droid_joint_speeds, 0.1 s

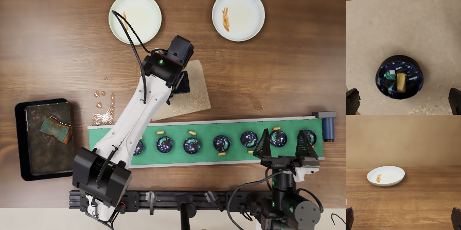R joints -8 1 0 -2 -6 1, 246 -265 185, 100 -4 -5, -4 -100 -1, 94. L joints -28 128 106 -67 -1 -34, 388 50 61, 2 -1 -100, 14 -99 1, 82. Camera 288 32 749, 1 0 -100, 0 -100 0

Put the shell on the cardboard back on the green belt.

[0.00, 0.00, 0.00, 0.00, 0.00, 0.00, 0.00, -0.01, 0.21, -0.12, 0.14, -0.01, -0.06, 0.11]
